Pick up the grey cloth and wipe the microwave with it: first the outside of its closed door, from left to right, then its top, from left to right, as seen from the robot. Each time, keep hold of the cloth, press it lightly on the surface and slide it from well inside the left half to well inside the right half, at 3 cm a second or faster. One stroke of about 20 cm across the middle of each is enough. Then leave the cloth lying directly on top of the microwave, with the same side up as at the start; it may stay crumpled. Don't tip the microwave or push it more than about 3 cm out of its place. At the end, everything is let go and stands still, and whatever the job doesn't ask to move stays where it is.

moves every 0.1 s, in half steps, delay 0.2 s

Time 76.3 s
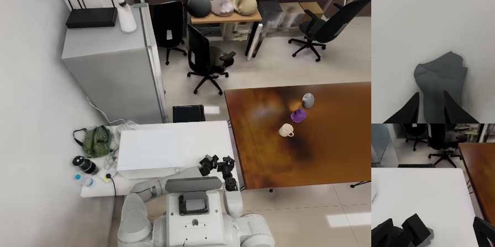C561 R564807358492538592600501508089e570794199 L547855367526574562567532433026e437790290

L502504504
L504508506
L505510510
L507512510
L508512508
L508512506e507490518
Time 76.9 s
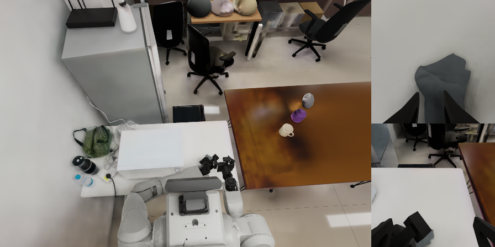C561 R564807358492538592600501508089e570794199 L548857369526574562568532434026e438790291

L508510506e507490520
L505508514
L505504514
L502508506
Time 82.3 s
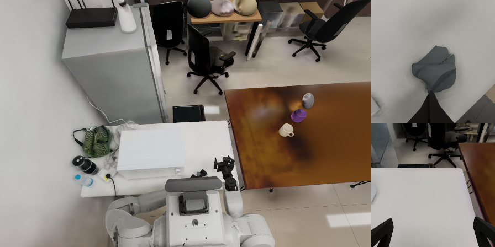C561 R564807358492538592600501508089e570794199 L528848330532581549576508436000e409790266

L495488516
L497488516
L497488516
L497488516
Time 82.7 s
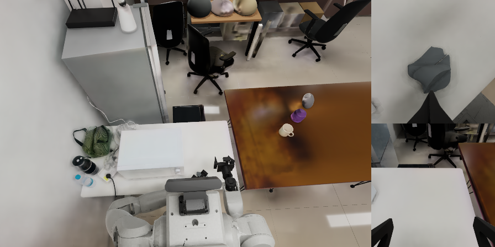C561 R564807358492538592600501508089e570794199 L529846329533581548576507435000e409790266

L497492512
L498496506
L498496504
L500496504
L500498504
hold
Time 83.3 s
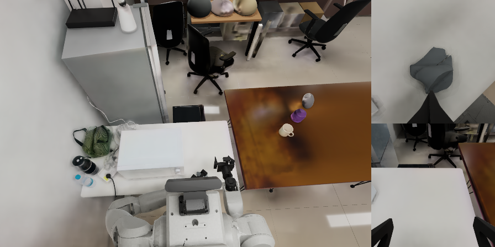C561 R564807358492538592600501508089e570794199 L528846330533581549576508436000e409790266

hold
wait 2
L506510508486494503514
L509522517470488506509
L515514513478492503508
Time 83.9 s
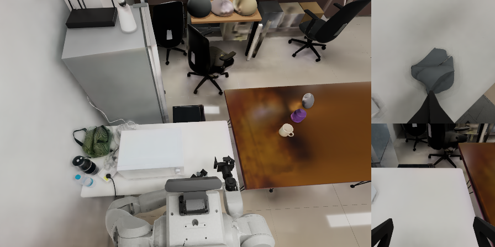C561 R564807358492538592600501508089e570794199 L527846331532582548577508436001e410790267

L522512503482494501508
L514520499478494503508
L510526505476492505505e530502530
L512512503486496501500e512492539
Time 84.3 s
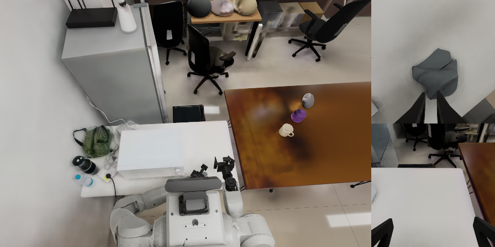C561 R564807358492538592600501508089e570794199 L529847335527588540580502440013e416793268

L510504509490498501510
L503502520490494503510
L507510510486494503505e514490541
L514512503486496501500e509484551
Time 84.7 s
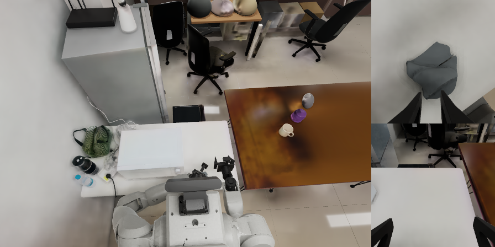C561 R564807358492538592600501508089e570794199 L529852336523593528583496445023e420793273

L509508513486496501500
L501500524494494502500
L504500506e498486528
L505504490e493486524
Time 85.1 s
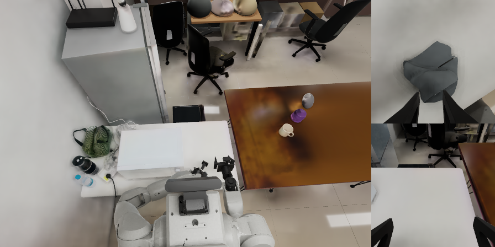C561 R564807358492538592600501508089e570794199 L530854338521596520586492449025e422791279

L502500496
L493494514
L496500502
L498504496
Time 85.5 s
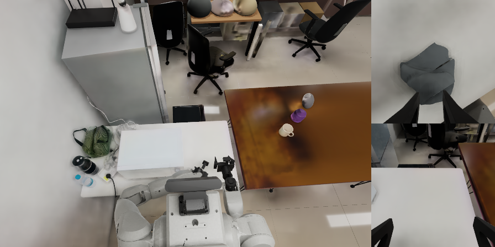C561 R564807358492538592600501508089e570794199 L532854338521596519585491449025e423790283

hold
hold
hold
hold
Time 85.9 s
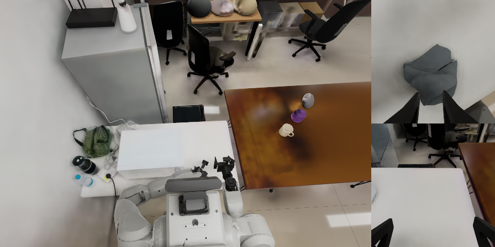C561 R564807358492538592600501508089e570794199 L531854338521596519586492449025e422790283

hold
L502504500
L502512502
L504514502e496480538
L504516504e493472548
L503506514
L498502528
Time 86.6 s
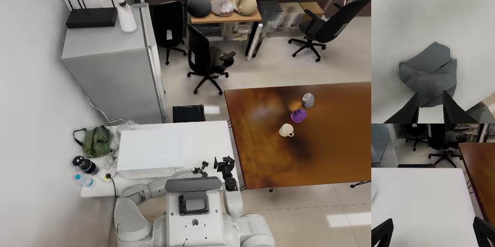C561 R564807358492538592600501508089e570794199 L532857335521596518585491448025e422789285

L499510514e500480532
L504514504e500478538
L504508506
L501500522
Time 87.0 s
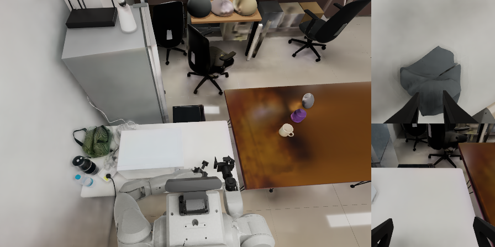C561 R564807358492538592600501508089e570794199 L532860337521596519585492449025e422785290

L503508512
L506514500e505486522
L504514498e505486524
L504508506
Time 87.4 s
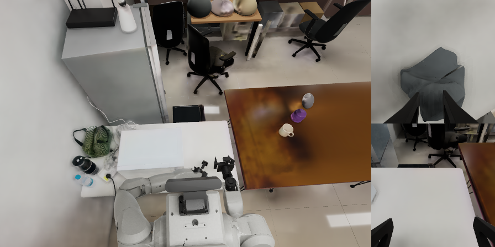C561 R564807358492538592600501508089e570794199 L532862339520596519586492449026e421783293

L503506516
L504512504
L504514502
L502516500
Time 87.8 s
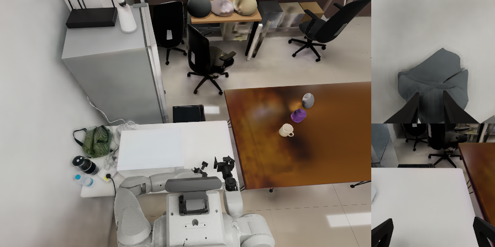C561 R564807358492538592600501508089e570794199 L532864339520596519586492449026e422782296

L502518498
L502518498
L500518498
L500520496
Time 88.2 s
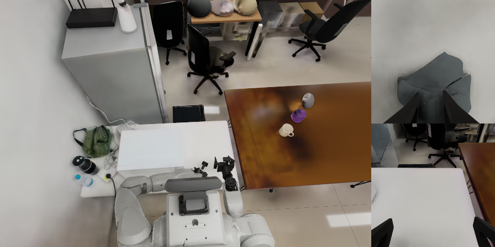C561 R564807358492538592600501508089e570794199 L532866340521596520586492449026e423782296

L498522494
L500500500500500500500
L500500500
hold
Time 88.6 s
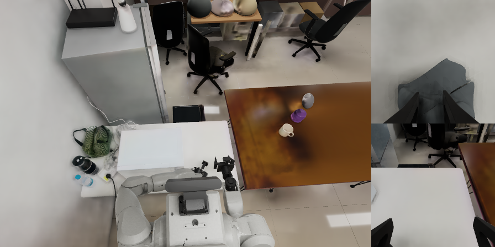C561 R564807358492538592600501508089e570794199 L533868342521595521586492449026e424783296

hold
L502506496
L502510496
L500508498500500500474
L498508498500500502474
L496508494500500502485
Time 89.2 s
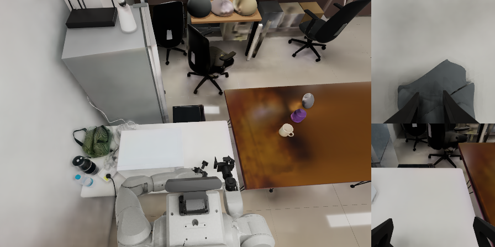C561 R564807358492538592600501508089e570794199 L533868342522595521586492449021e424783296

L498506494498500500487
L498506494498500500487
L498506494500500502487
L498504494
